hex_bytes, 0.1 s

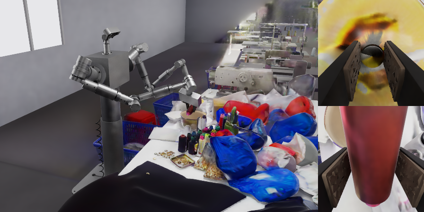R 227 694 1849, 15 85 50, 81 18 -56, 44. L 279 721 2204, 32 94 -11, -33 0 -94, 23. Camera 887, 0 34 94, 100 0 0

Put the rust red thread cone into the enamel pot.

8AF7748C98238B081AFFF800800800800800800FFF
